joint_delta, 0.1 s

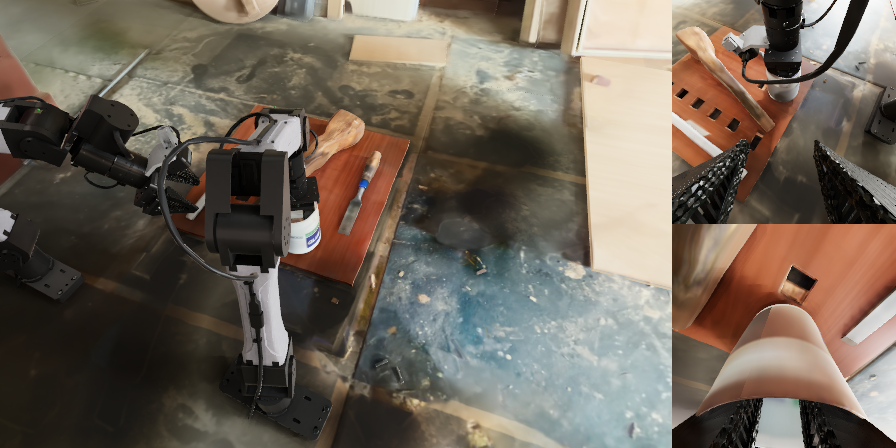R joints 22 109 85 -68 0 -13, 320 -172 96, -3 -2 -100, 56 -83 0, 33. L joints -55 76 60 -29 0 0, 215 -14 207, 40 -58 -71, -82 -57 0, 70. Camera -117 -481 776, 54 27 -80, 43 -90 -1

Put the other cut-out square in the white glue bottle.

R499496502499496502497 L500500500500500500499
